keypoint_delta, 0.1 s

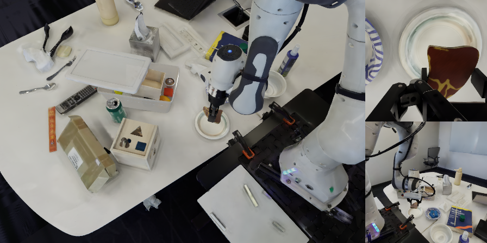R 133 886 491, -2 100 -5, -24 -5 -97, 61. Camera 978, 1 89 46, 100 -1 0

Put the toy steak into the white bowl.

R499498501492497462510501538
